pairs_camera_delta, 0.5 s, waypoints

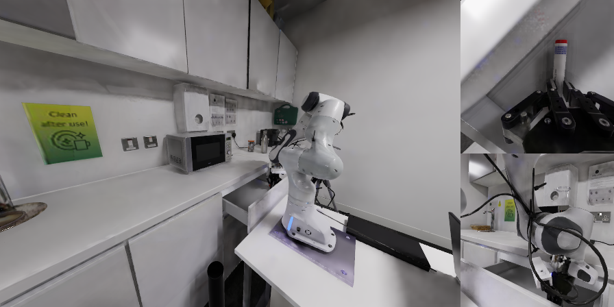R 343 280 1046, -7 100 6, -100 -7 -6, 18. Camera 353, 0 -97 -24

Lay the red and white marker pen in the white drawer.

position x=-1 y=-1 z=+11 rotation rx=+1.6 ry=+0.5 rz=+0.1 grip=-17
